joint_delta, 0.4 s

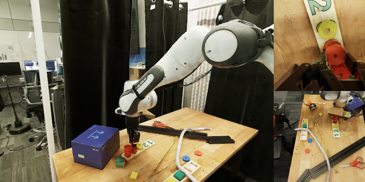R joints 0 39 0 -97 2 136 -71, 681 -2 66, 0 0 -100, -93 36 0, 35. Camera 143 480 537, 70 -67 -24, -70 -71 -2

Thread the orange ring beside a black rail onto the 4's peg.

R501507500507500497501490
